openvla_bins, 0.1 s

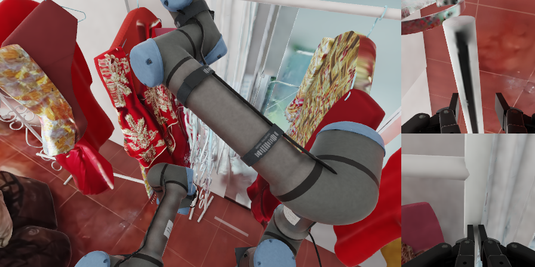R -13 -396 637, 12 -37 92, 99 10 -9, 7. L -171 473 1462, -33 36 87, -36 81 -47, 44. Camera 1960, 1 -68 -74

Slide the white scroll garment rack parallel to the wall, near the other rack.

128 129 127 128 128 128 20 127 129 128 128 128 128 126
